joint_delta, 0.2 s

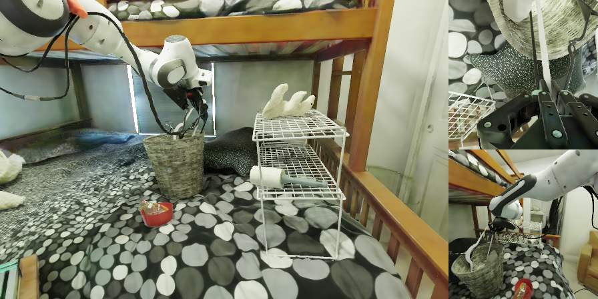R joints 44 36 -22 -82 31 148 11, 752 398 351, 46 34 -82, -4 93 37, 9. Camera 219 -481 510, 57 77 -30, 80 -60 -1

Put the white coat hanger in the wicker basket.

R511494493476489523504491
